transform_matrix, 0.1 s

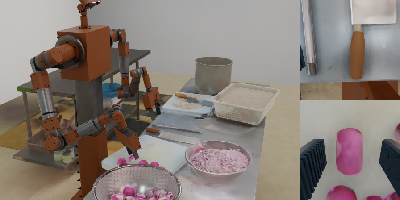R 368 -224 61, 17 27 -95, 82 -57 -1, 48. L 350 185 115, 27 -2 -96, -3 -100 1, 87. Camera 988 -1677 933, -32 88 -34, 94 34 0
right matrix: 0.544 0.821 0.174 0.368 0.777 -0.571 0.266 -0.224 0.318 -0.010 -0.948 0.061; gripper: 0.048
left matrix: 0.961 -0.027 0.274 0.350 -0.023 -1.000 -0.017 0.185 0.275 0.010 -0.961 0.115; gripper: 0.087

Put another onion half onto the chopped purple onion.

right matrix: 0.545 0.822 0.166 0.367 0.779 -0.569 0.263 -0.225 0.311 -0.014 -0.950 0.051; gripper: 0.047
left matrix: 0.961 -0.026 0.275 0.350 -0.022 -1.000 -0.018 0.185 0.275 0.011 -0.961 0.115; gripper: 0.088
